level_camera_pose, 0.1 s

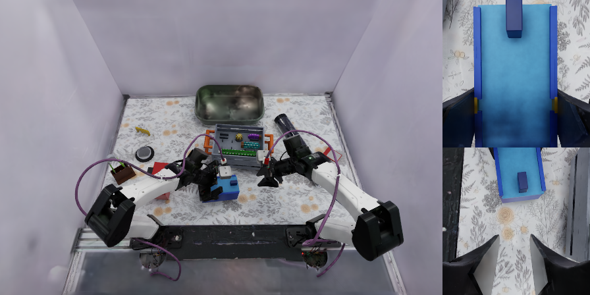R 134 833 384, -84 54 -1, 0 1 100, 40. L -35 909 382, 69 72 7, 15 -4 -99, 82. Camera 975, -1 84 54, 100 1 0
R533708346416554499500501600040 L491727346569572507515496401082

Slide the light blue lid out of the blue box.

L499726346576565501502499400059
